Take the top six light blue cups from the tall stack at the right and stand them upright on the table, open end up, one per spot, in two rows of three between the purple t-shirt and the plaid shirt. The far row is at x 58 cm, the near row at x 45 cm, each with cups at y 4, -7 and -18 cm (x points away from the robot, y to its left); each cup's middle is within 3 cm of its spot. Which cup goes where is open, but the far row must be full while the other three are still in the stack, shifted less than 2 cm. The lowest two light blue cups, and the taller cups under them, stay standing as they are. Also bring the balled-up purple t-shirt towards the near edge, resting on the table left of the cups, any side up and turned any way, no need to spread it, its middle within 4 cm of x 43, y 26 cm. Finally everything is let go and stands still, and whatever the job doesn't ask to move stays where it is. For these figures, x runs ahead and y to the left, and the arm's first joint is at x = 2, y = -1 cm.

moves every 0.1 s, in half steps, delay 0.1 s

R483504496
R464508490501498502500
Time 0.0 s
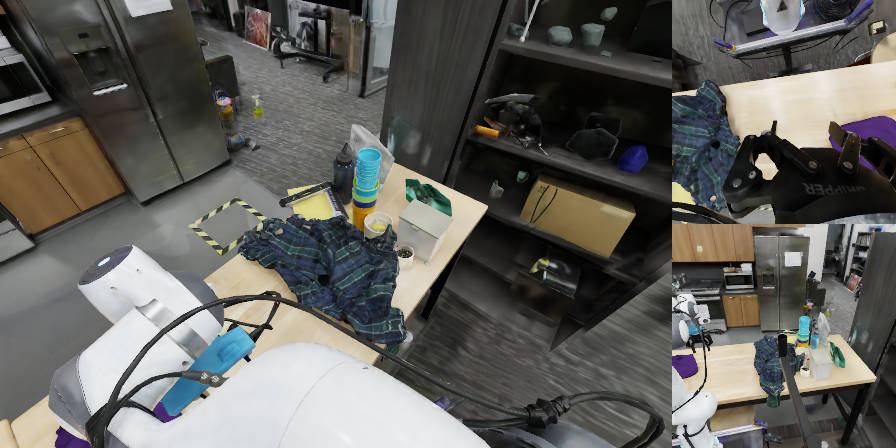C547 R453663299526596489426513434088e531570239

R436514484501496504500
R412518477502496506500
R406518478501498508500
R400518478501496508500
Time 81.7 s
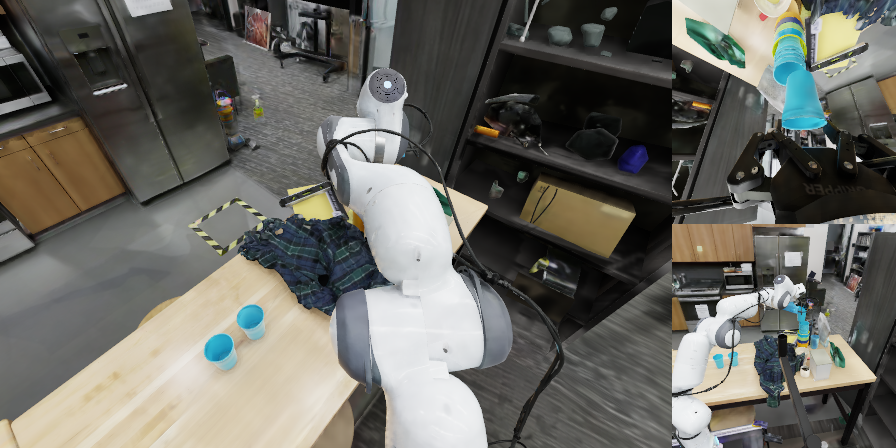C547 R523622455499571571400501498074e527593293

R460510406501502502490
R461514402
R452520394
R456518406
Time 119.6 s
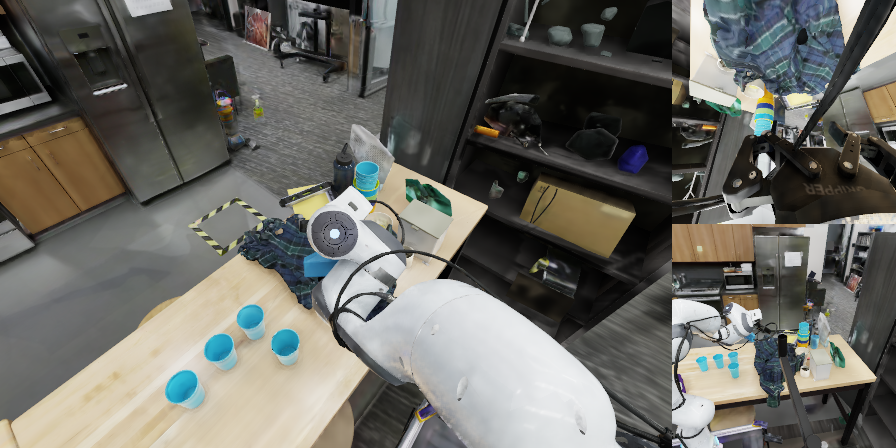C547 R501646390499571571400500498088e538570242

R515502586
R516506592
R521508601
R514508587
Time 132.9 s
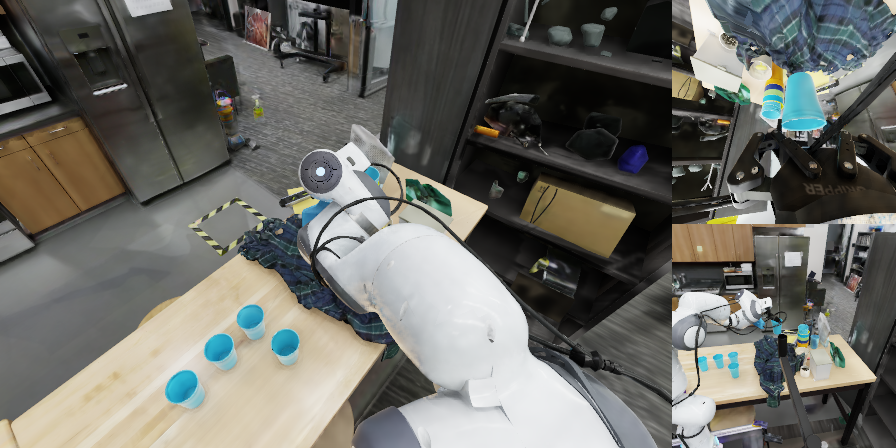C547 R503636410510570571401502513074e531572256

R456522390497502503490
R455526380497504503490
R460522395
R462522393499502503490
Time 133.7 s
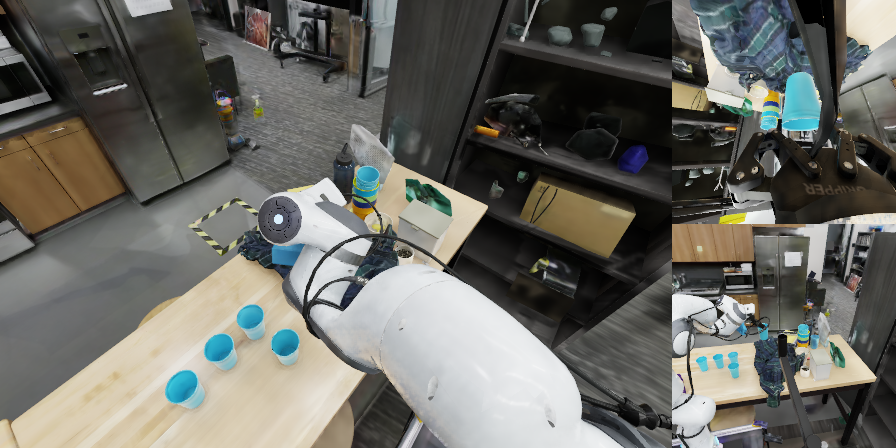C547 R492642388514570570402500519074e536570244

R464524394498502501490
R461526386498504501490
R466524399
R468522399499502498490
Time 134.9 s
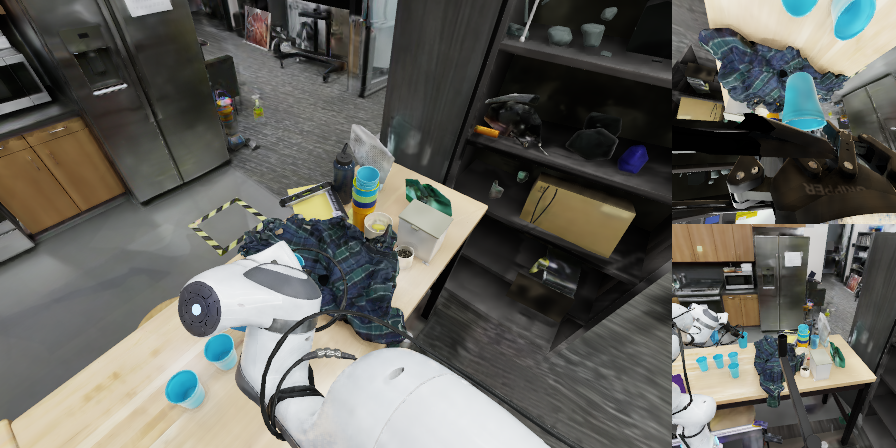C547 R475650356520570569404499528074e540570230

R473528399497502499490
R469532390496504500490
R476530402
R478532401496504501490
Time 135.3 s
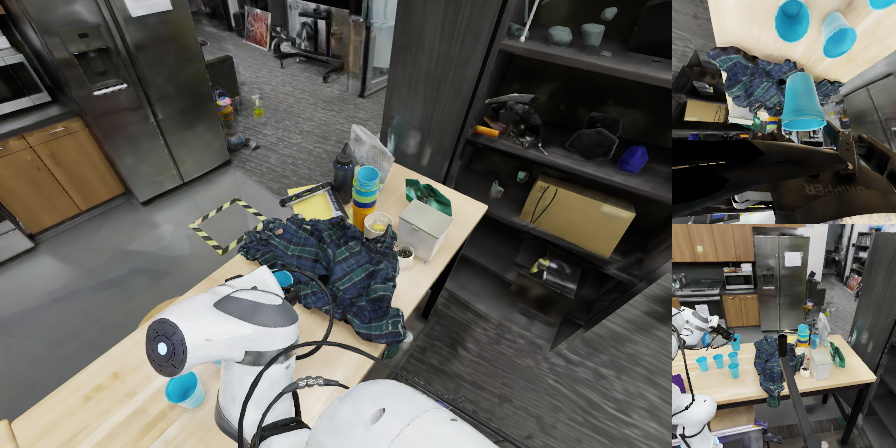C547 R470652347521570569405500530074e540571227

R478534401
R474538392496504500490
R482534406
R482542408
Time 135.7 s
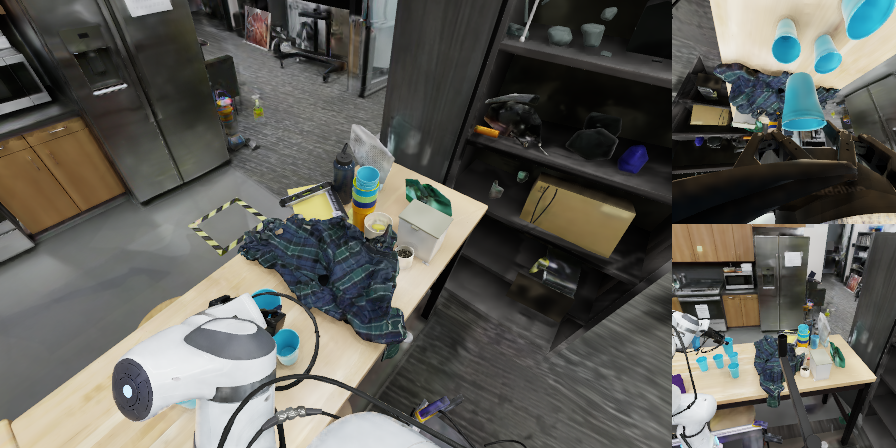C547 R464655336522570568405499532074e541571225

R484552412497502499490
R482562406496504500490
R487556420
R488570430495502498490
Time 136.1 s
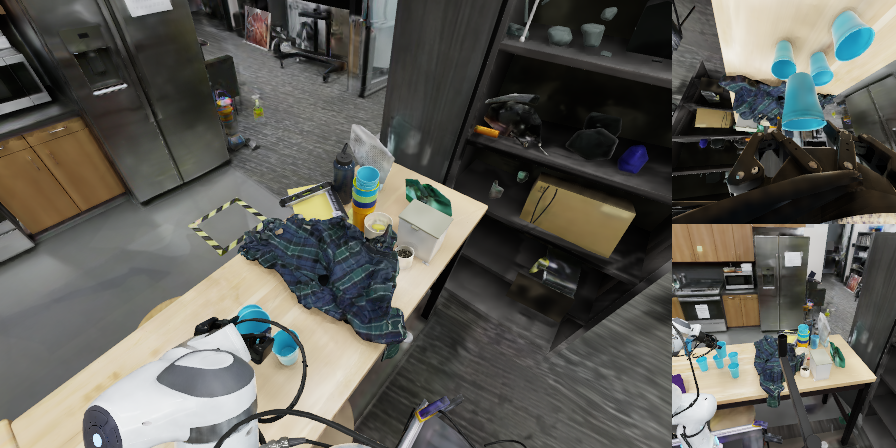C547 R459660325523569568406498534074e540571224

R491584437495500498490
R491598437494500496490
R493586447494500496490
R495590459
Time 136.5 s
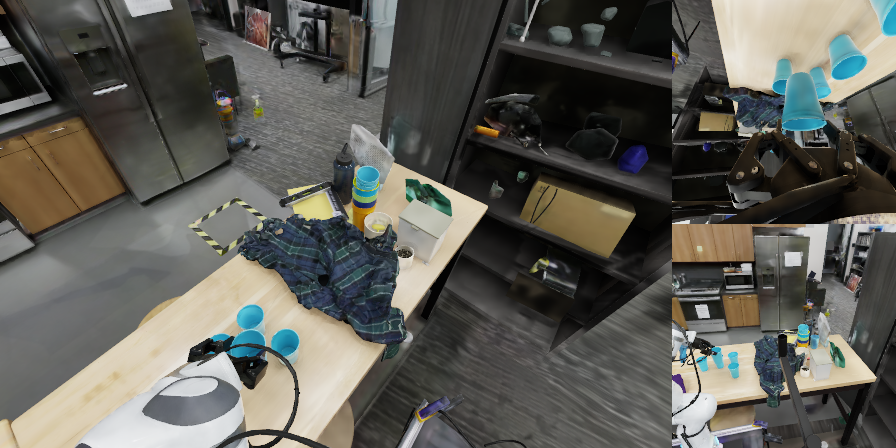C547 R456669317524570567406499535074e536571226

R498596471
R499608475
R500594478
R504596482496496500490
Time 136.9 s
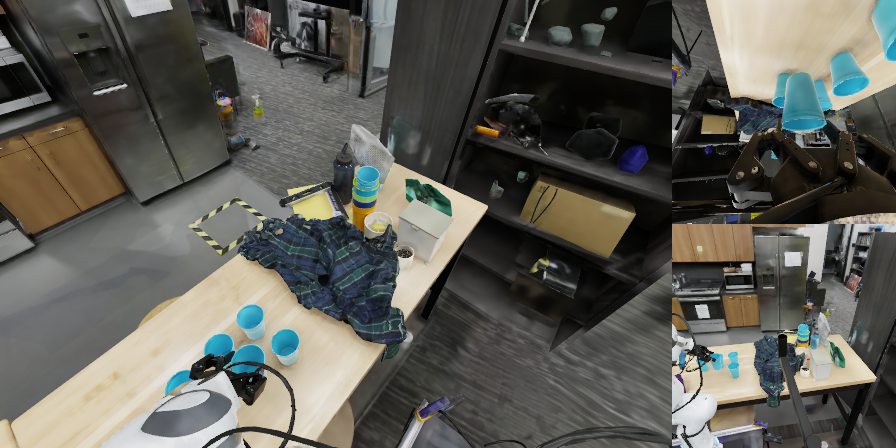C547 R455680314526570567407499536074e531570231

R505588485496496500490
R506586487496494500490
R506580487496494500490
R507570485496496500490
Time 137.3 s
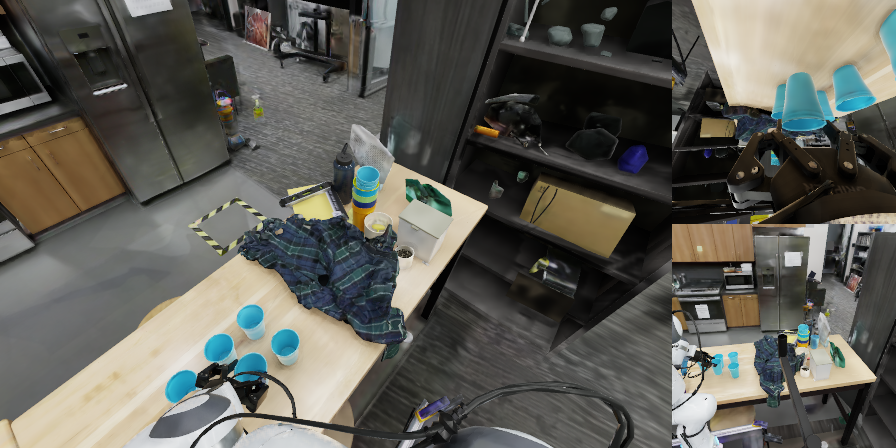C547 R455691314526570567407499536074e524570237

R507550485
R505542485
R503536486496494501490
R501534487496494501490
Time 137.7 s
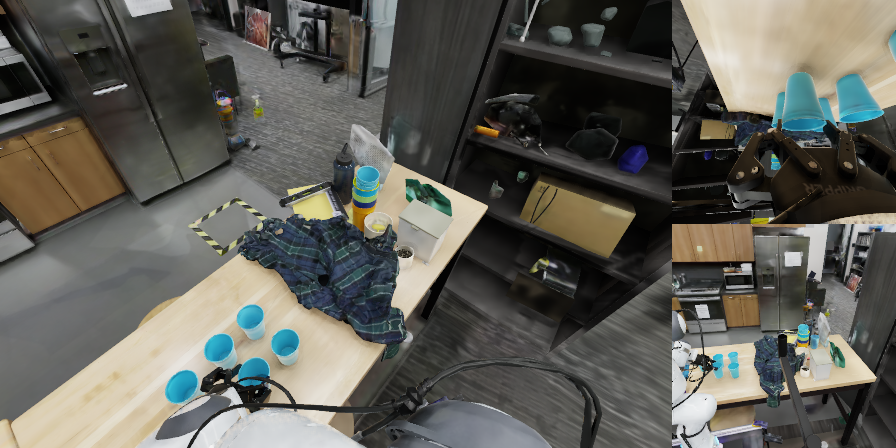C547 R455697314526570567407500537074e520571241

R503536486496494500490
R505536485496496500490
R505536485496496500490
R503534486496496500490
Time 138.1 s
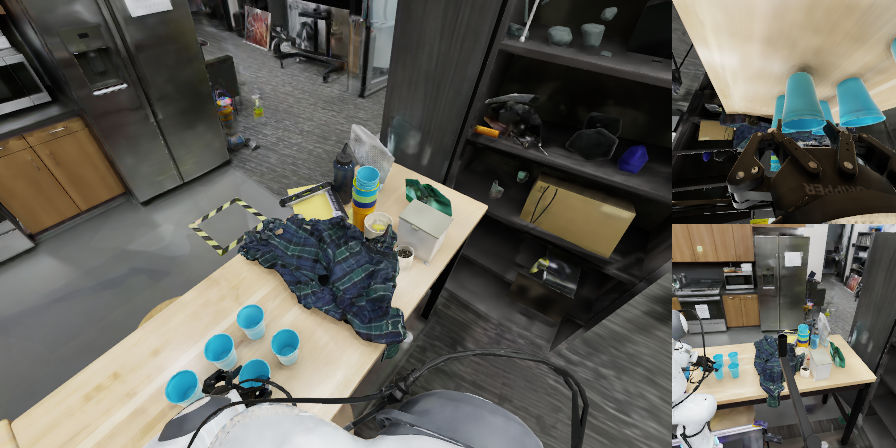C547 R455700314525569567407499536074e519571243

R503526486496496500490
R501520487494496500490
R501516487494496500490
R501512487496496500490
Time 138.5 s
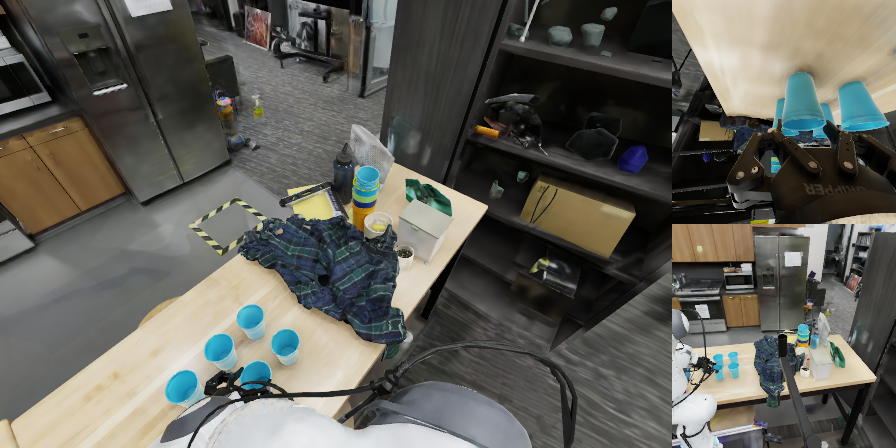C547 R455702314526569567407499536074e517572244

R501512487496494500490
R501514487496494500490
R504512488496496500490
R507510491
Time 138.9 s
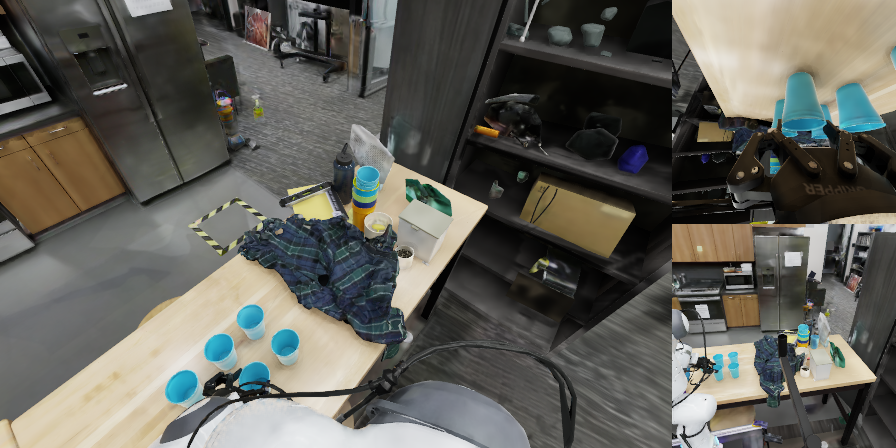C547 R454703313525570567407499535074e517572245

R508506493
R507502495
R507500495
R507500495
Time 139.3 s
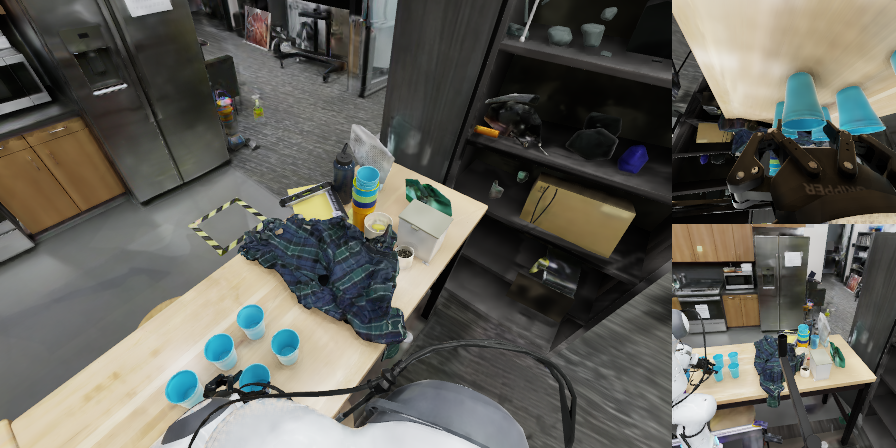C547 R455704313524570567406499535074e517572245

R507500497499498498515
R507500497499498498515
R506500498499500498514
R501496502500500500507
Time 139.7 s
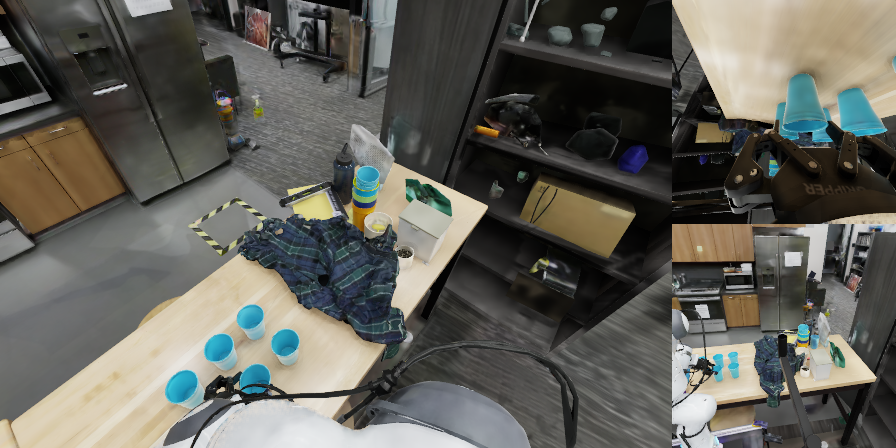C547 R456705312524571566406500534085e517572244

R495490504
R493490505
R495492504
R495494504
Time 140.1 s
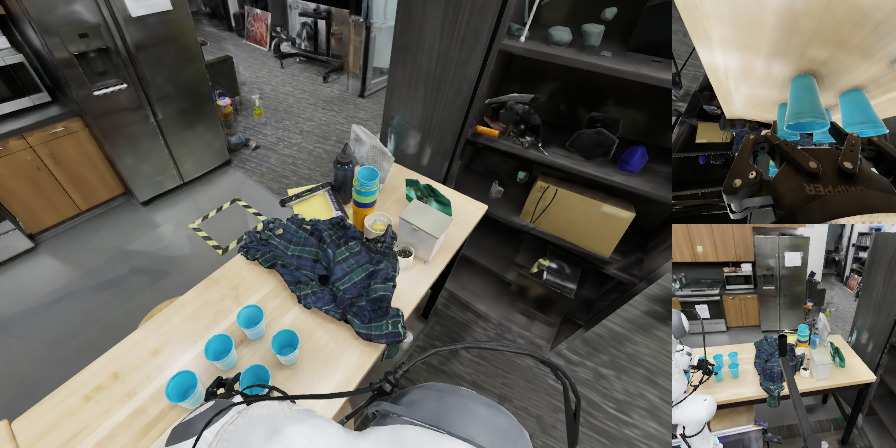C547 R456705312524571566406500534088e517572244

R497498503
hold
hold
R498480501
R498458501
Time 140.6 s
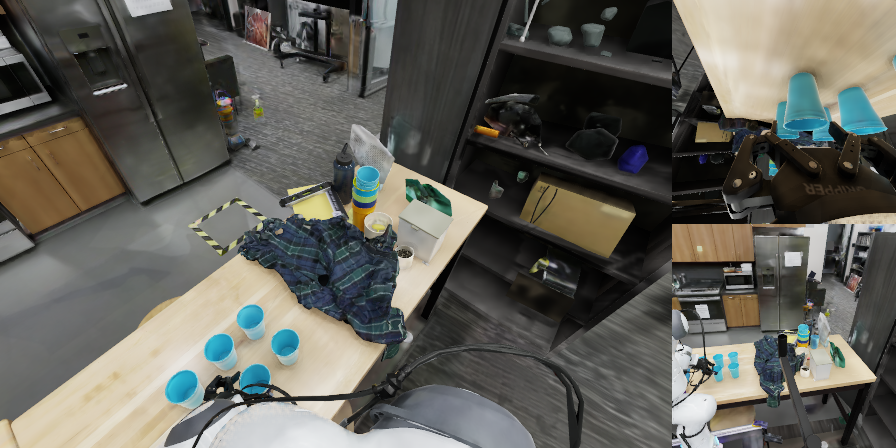C547 R456704312524571567406500534088e518572243

R502418506
R507384512
R523380538502498499500
R540388560502496499500
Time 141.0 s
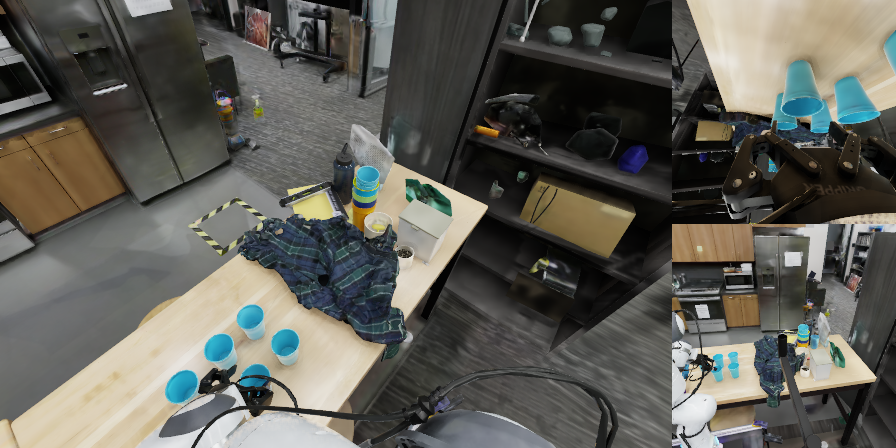C547 R455694314524571566406500534088e523571238

R554424574502494499500
R559460576500492500500
R559486576497490499500
R546498555499490498500
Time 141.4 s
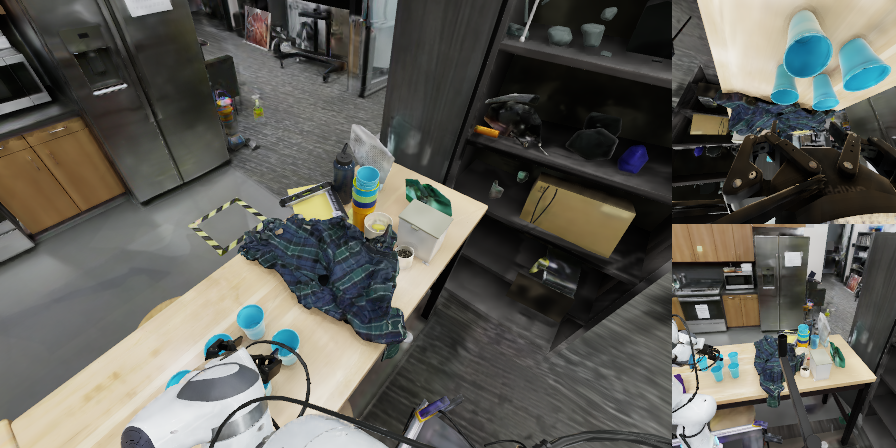C547 R461681326522571567405499531088e531570231

R542494555499488498500
R539484558502486499500
R543476567502484499500
R539480554502488499500
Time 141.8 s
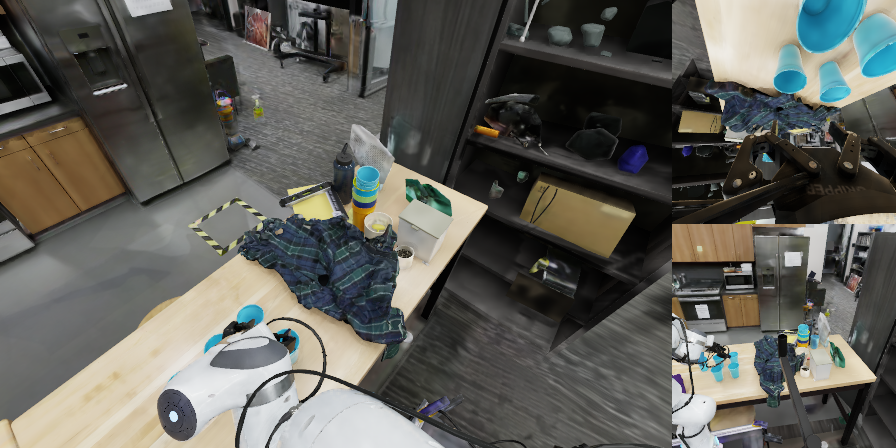C547 R466679336518571568403499526088e533570231

R546464566501484497500
R550450582501480497500
R558432602501476497500
R563420615502476499500
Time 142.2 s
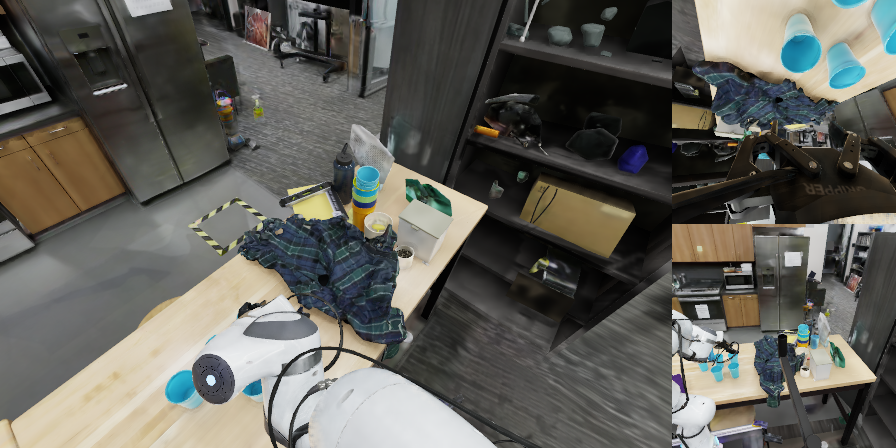C547 R473673347512571569402499518088e536570231

R562416620501476497500
R558418619501476497500
R548434606499480498500
R538452595499484498500
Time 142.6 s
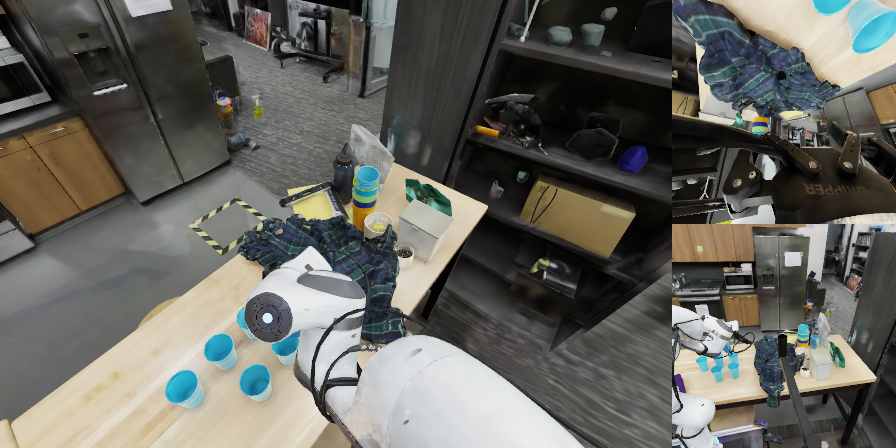C547 R483658364503570571400499506088e539570231

R531470589497488497500
R517490566495492498500
R516498571495494498500
R516502577495496498500
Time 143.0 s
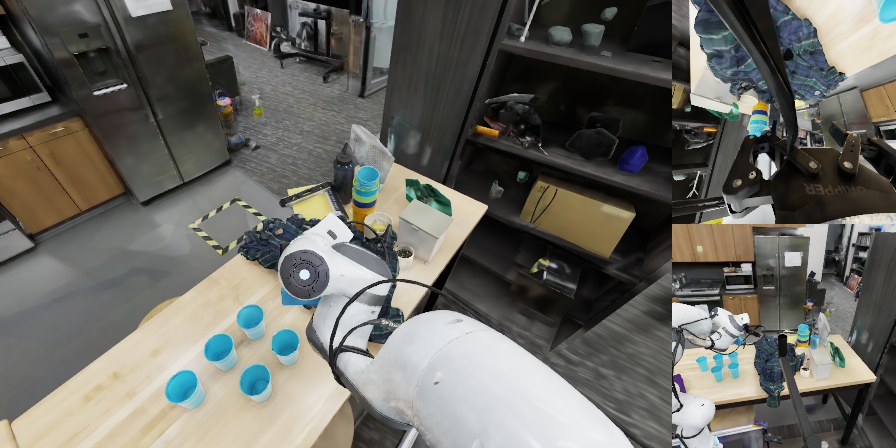C547 R491650376499569572400499500088e541570235

R522502588
R515506573
R516512577
R516518582
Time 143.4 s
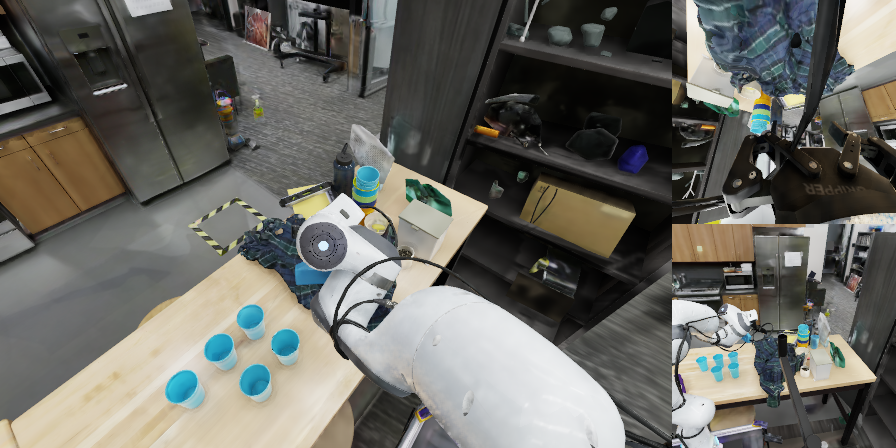C547 R496647386499569572400500498088e539570240

R522520592
R514522578
R516524582
R517526585
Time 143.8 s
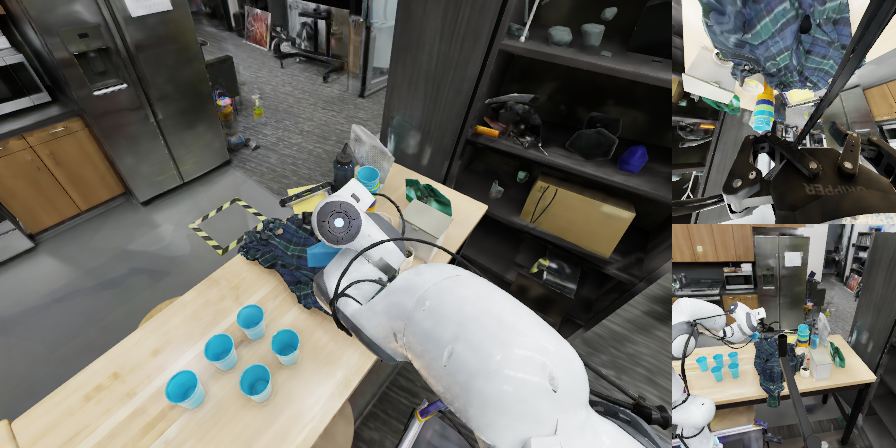C547 R502646396498570572400499498088e537570248

R523526594
R515526580
R514528582
R514528587
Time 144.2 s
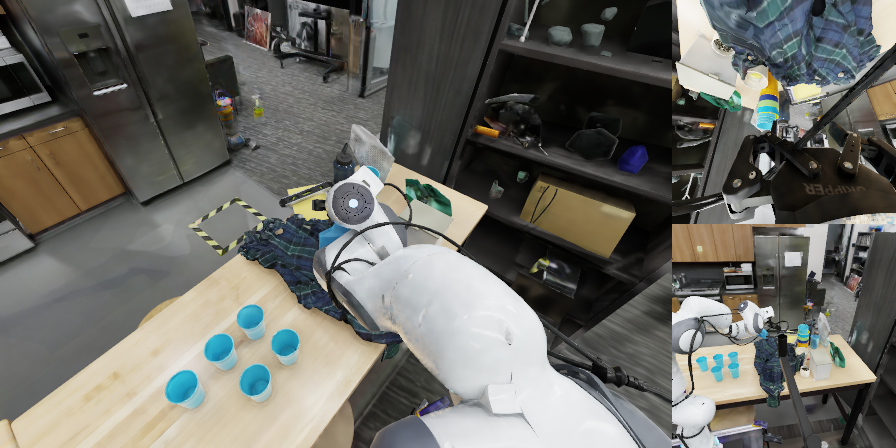C547 R507646405498570572400499498088e534572254

R521526595
R516526582
R519528585
R519530589
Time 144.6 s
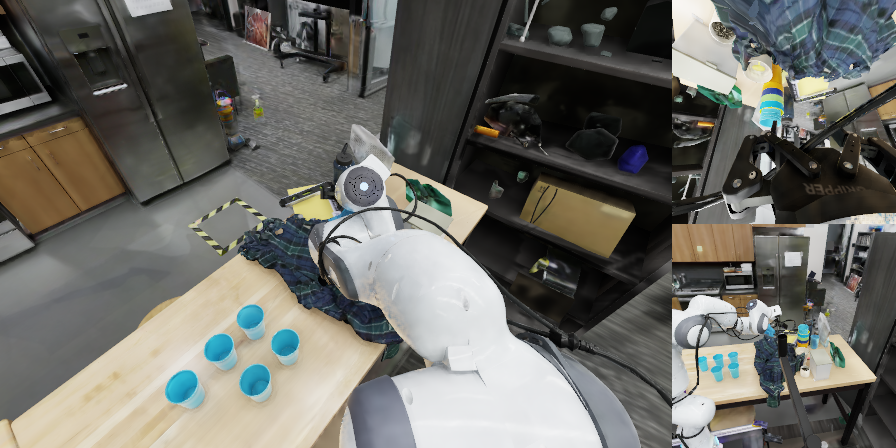C547 R512646416498570571400499498088e530574262

R521530597
R514532582
R515534584
R514536587494498500500
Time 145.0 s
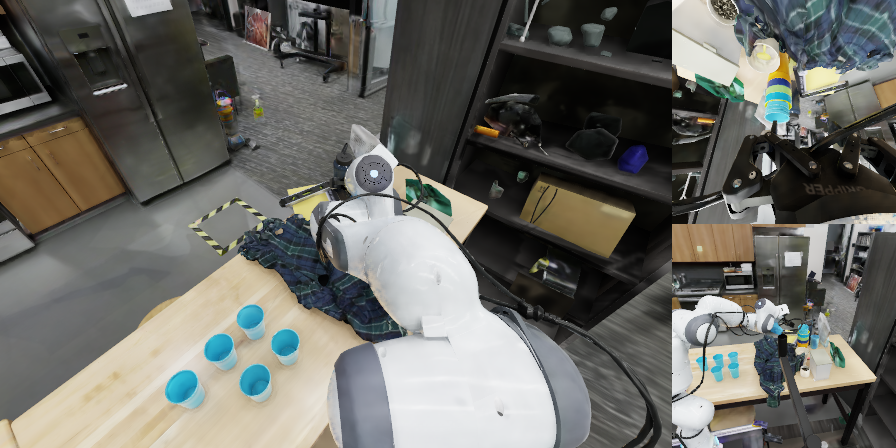C547 R518646428499569573400500499088e527578272

R518534594492498501500
R511534579492498501500
R511536581492498501500
R506538579492498501500
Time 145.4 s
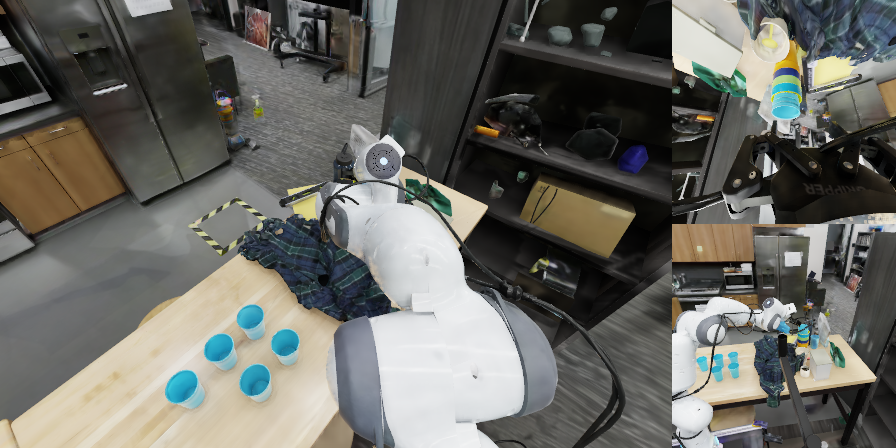C547 R524646438500568573400501499088e527582280

R506538577492498501500
R503538571493498503500
R497538561493498503500
R494536552491498504500
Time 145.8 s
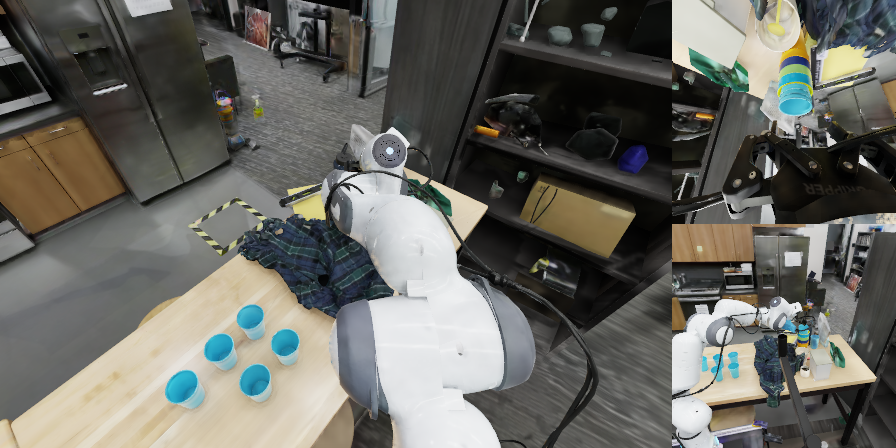C547 R529646447500568573400502499088e527587287

R489536545491498504500
R486536537491498504500
R485536534493496503500
R483538530493496503500
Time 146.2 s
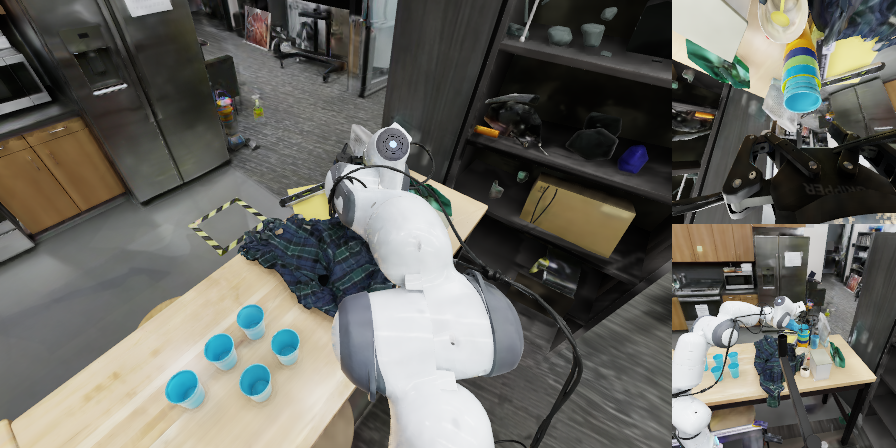C547 R531646452500568573400502499088e528591292

R485538527491498504500
R485538527491498505500
R482538522491498505500
R480538516491498505500
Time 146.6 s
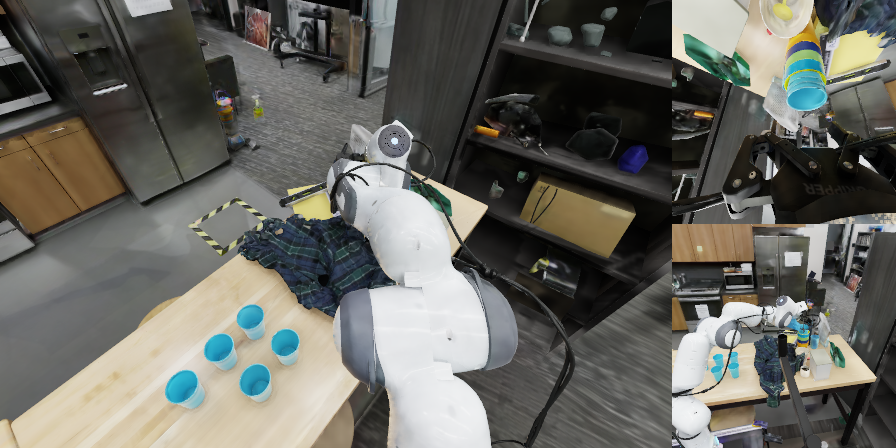C547 R533646455500568573400502499088e528593294

R476538511491498504500
R475538507491498504500
R474538505491498504500
R476538505491498504500
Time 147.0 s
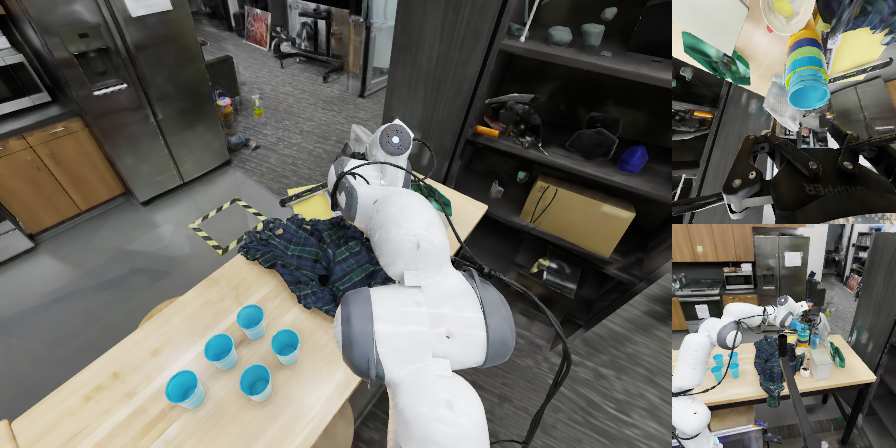C547 R533647456500568573400502499088e529595295

R479532506493498503500
R485522506
R493510505
hold
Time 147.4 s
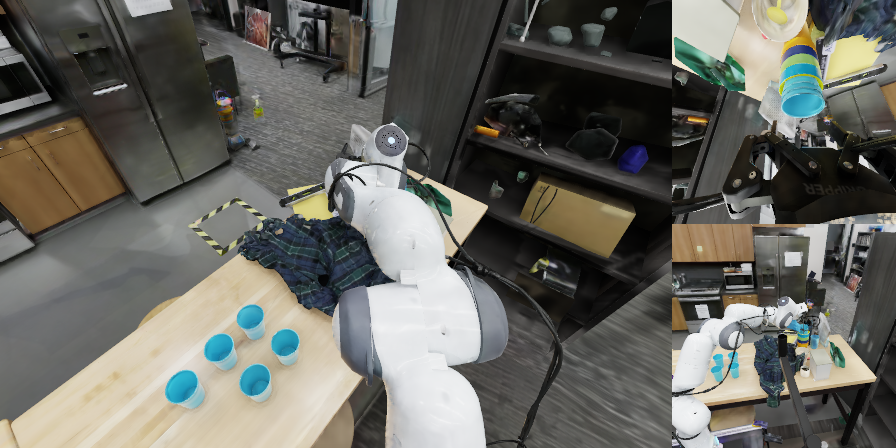C547 R530651457499571570400501497088e528596297

R502496499
R503496497
R503498497
R502500495
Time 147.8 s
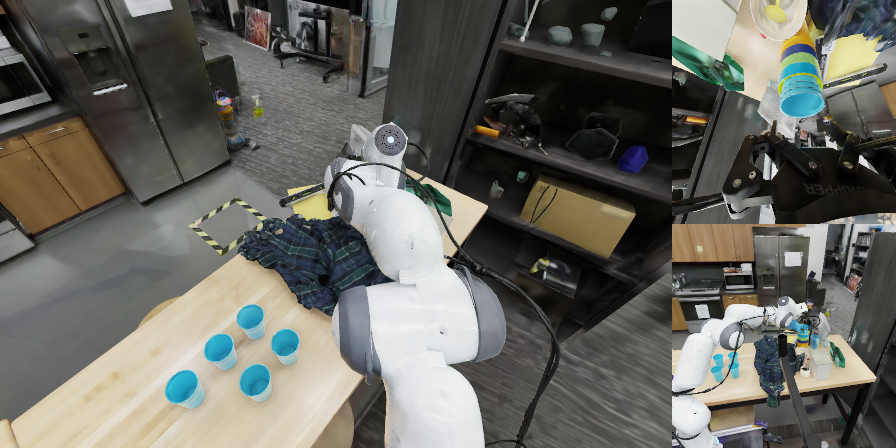C547 R530651458498571570400500497088e528597297

R502500495
R502500495
R502500495
R500500496
R500500496
R500500496
R500500496
R500500496
R500500496
R500500496
R500500496
R500500496
R500510494505500502500
R502518493510500503500
R500516496510500503500
R499520496511498502500
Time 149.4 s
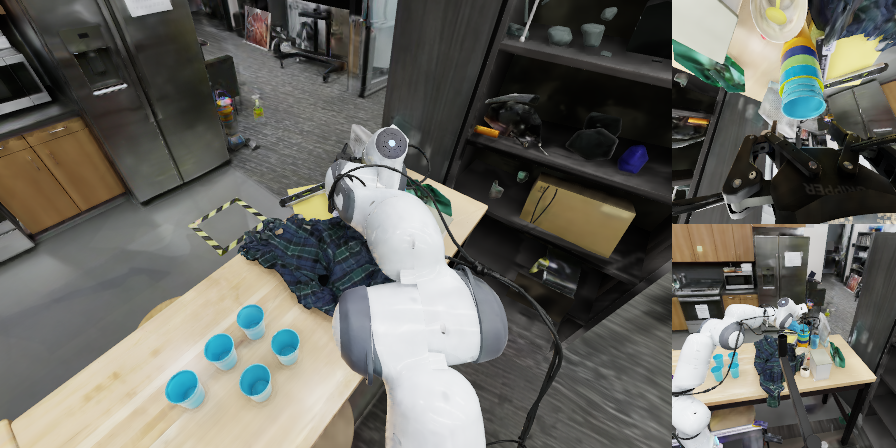C547 R530652457498570571400499498088e528596297

R497516497513498501500
R497514497515496501500
R499510496513496500500
R499510496513496500500
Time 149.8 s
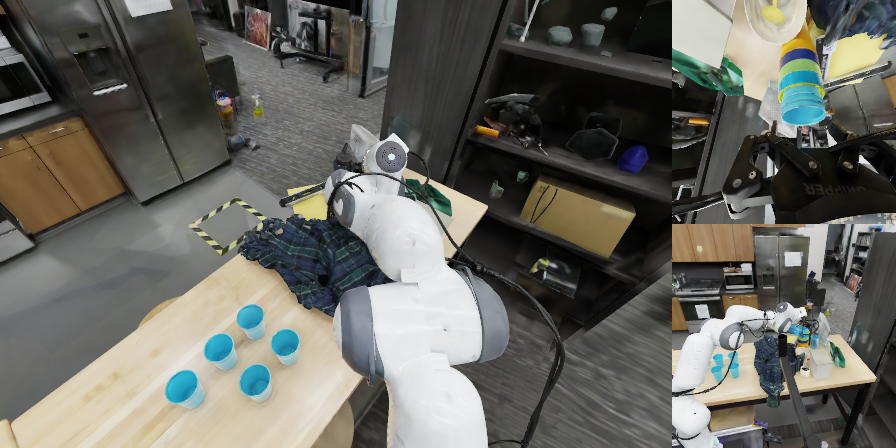C547 R530656456498567574400498499088e529596297

R500510496511496500500
R500510496510496498500
R501506497508496499500
R500500500507496497500
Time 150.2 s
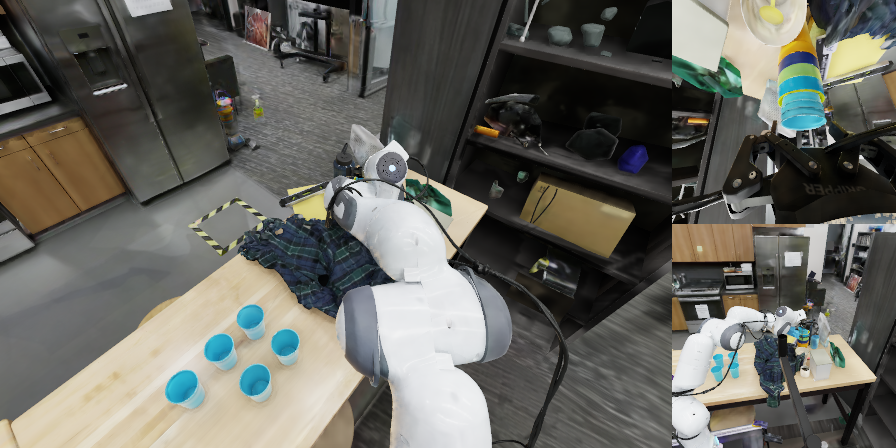C547 R530658456497564577400497499088e529596297

R501496502506496498500
R501494502506496498500
R501494502
R501494502
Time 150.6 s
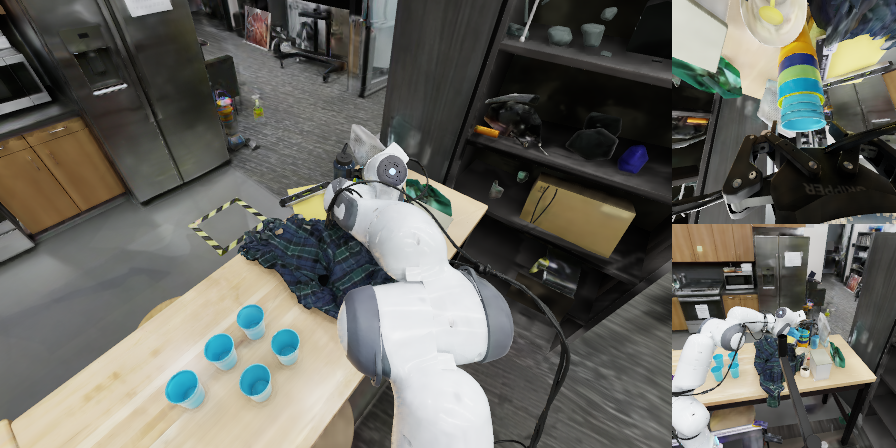C547 R530658455497563578400497498088e530596297

R501496502
hold
hold
hold
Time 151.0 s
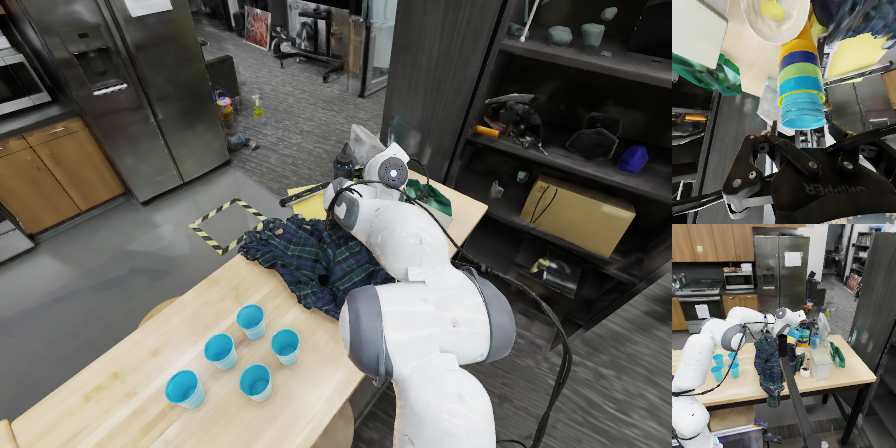C547 R530658456496562579400497497088e530596297

hold
R500500500500502500472
R500502500500502500472
R500502500500502500474
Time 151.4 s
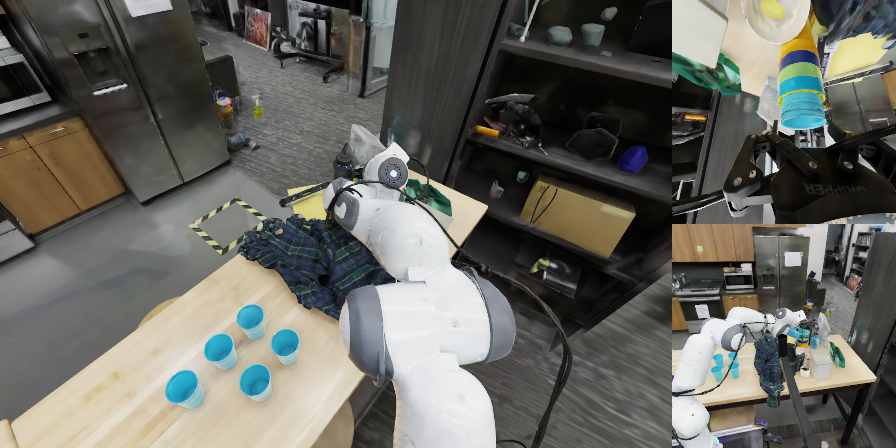C547 R530658456496562579400498497081e530596297

R500500500500502500485
R500502500498502501486
R500502500498502501486
R500502500498500501486
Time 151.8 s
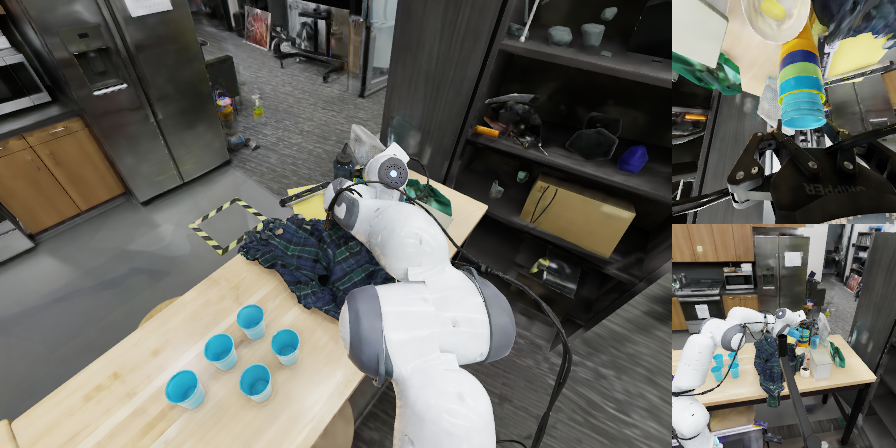C547 R530658456496561579400498497074e530596297

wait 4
R500492500
R501484497
R502458495
R502434495
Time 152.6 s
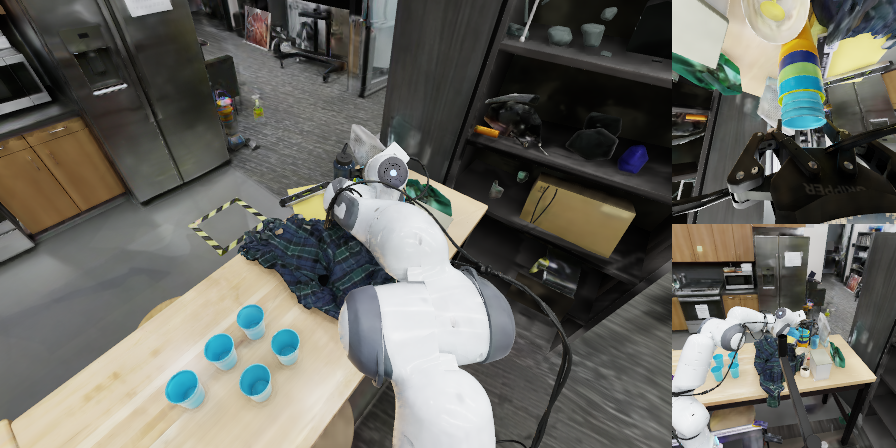C547 R530657455496562578400497497074e530595296

R503400490
R500376487
R500370487
R500376489
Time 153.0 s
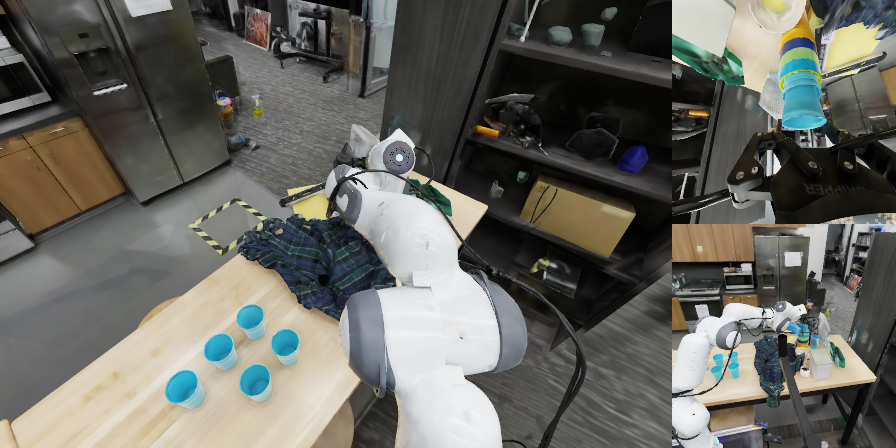C547 R531644454496562578400496497074e530591292

R500416496
R501456502
R498486507
R498500511
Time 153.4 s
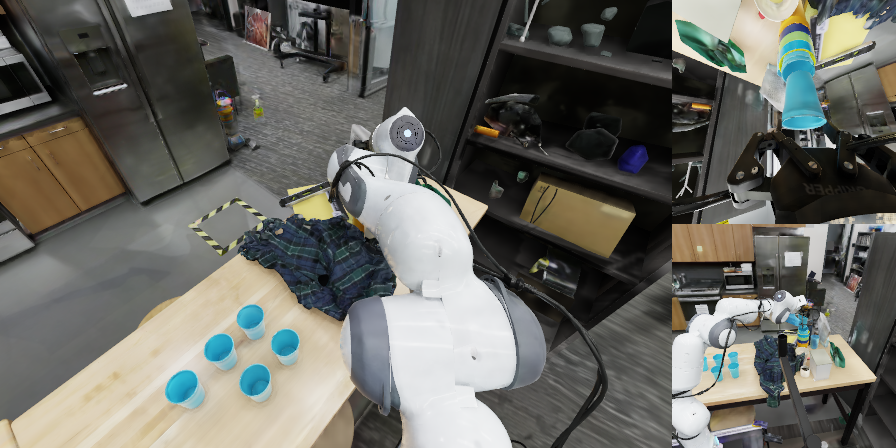C547 R531631451495562578400495497074e530587287

R498500511
R498500511
R499500513
R500498513
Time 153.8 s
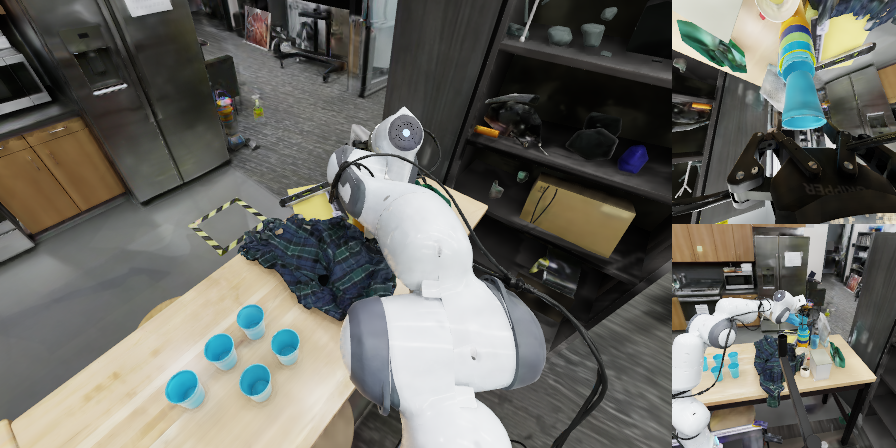C547 R531632451496563578400497497074e530587287

R500496511
R501496508
R500496506
hold
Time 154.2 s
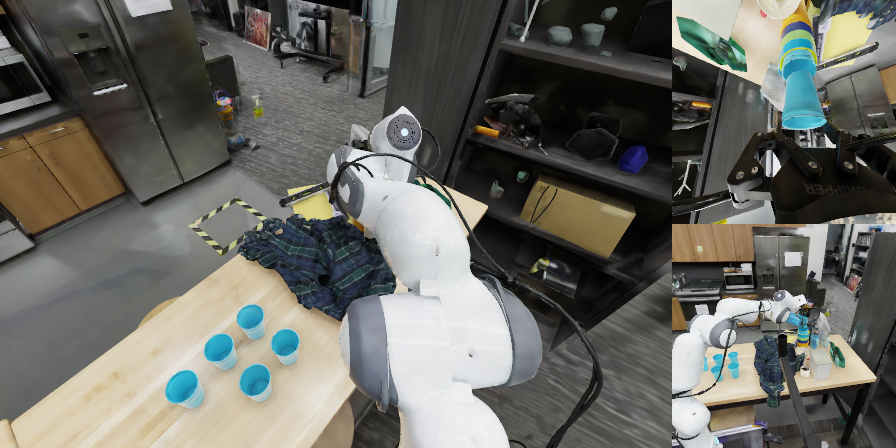C547 R531632452496562578400498497074e530588288

hold
hold
hold
hold
